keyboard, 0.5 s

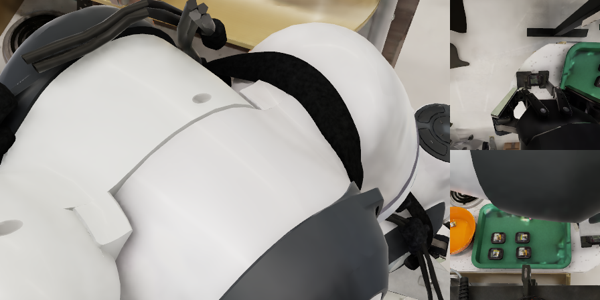R 208 918 335, 1 100 1, -95 0 30, 52. Camera 954, 0 88 48, 100 0 0

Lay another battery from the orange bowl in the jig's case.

> a119 r22 w51 e10 x10
